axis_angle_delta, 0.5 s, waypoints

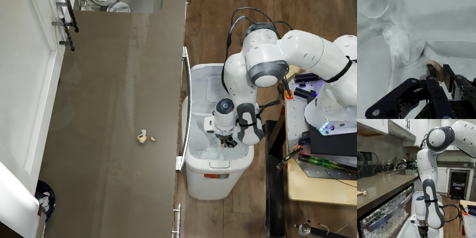R 364 43 -390, -10 0 -100, -72 69 7, 18. Camera 525 849 1403, 3 -45 -89, -100 -8 1

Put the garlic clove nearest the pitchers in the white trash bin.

position: 0.0 -0.4 0.3; rotation: 0.11 -0.81 -0.57 2.0; gripper: 0.0
